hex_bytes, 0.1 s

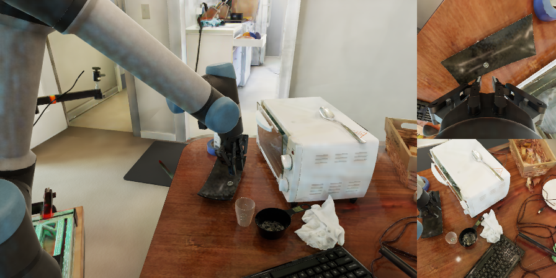R 77 458 717, 17 98 -11, 66 -3 75, 28. Camera 542, 0 45 89, 100 1 0

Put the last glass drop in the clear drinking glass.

81280580D800800800AD3
